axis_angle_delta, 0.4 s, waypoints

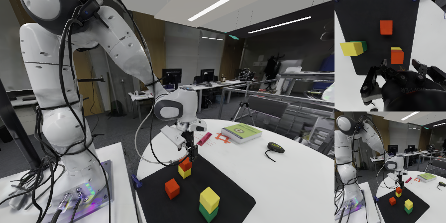R 440 -154 125, 0 0 -100, -6 100 0, 87. Camera 174 -492 540, 42 83 -37, 88 -46 -3

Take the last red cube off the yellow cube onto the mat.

position: 0.5 -0.2 -3.7; rotation: 0.28 0.50 0.82 0.3; gripper: 8.7
